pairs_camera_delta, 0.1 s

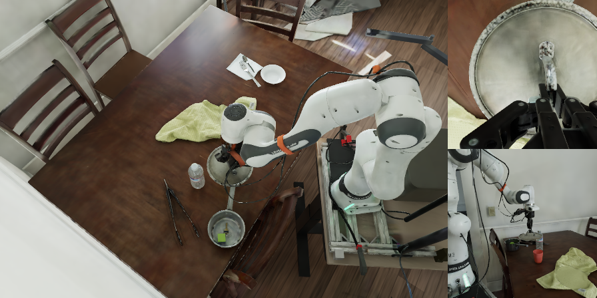R 26 46 1254, -2 47 88, -88 41 -24, 12. Camera 1363, 0 -46 -89

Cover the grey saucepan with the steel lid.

position x=+0 y=+82 z=-22 rotation rx=+0.1 ry=+0.7 rz=+0.7 grip=-12
